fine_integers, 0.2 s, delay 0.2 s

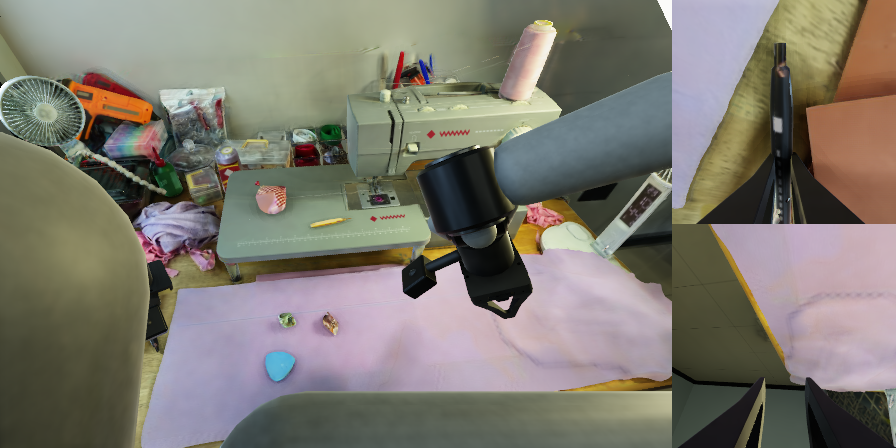R 299 -167 151, -17 -47 -86, 98 -11 -14, 25. L 352 393 16, -11 14 -98, -59 79 18, 9. Base. Camera 65 60 545, 70 0 -72, 0 -100 0
29919,-16698,15143,20694,19174,-6784,2539,35231,39255,1625,9738,-29123,-2671,948,0,0,0

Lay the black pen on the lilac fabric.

29945,-16684,15146,20694,19175,-6776,2638,35416,38869,3108,9750,-29208,-2270,236,-1,-1,-3
